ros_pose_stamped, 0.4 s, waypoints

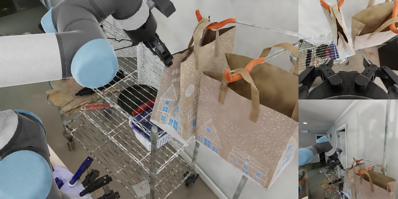R 432 27 324, 49 -3 -87, -17 -98 -6, 85. Camera -5 -420 785, 47 52 -71, 74 -67 0
pose: {position: {x: 0.4316, y: 0.0268, z: 0.3244}, orientation: {x: -0.964, y: 0.089, z: -0.252, w: 0.008}}
gripper: {position: 0.0849}

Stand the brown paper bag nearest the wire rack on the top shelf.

pose: {position: {x: 0.5507, y: 0.0442, z: 0.2741}, orientation: {x: -0.876, y: -0.025, z: -0.482, w: 0.008}}
